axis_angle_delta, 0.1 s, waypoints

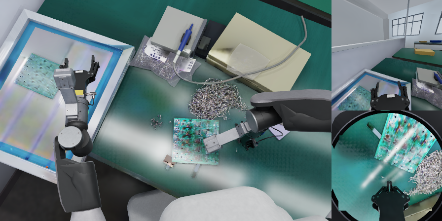R 276 -207 19, -1 0 -100, 99 11 -1, 1. L 577 230 174, 96 -12 -24, -13 -99 -2, 70. Camera 110 74 1070, 28 -6 -96, -21 -98 0

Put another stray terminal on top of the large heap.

right position: 8.0 1.4 2.4; rotation: 0.02 -0.05 1.00 15.0; gripper: 0.0
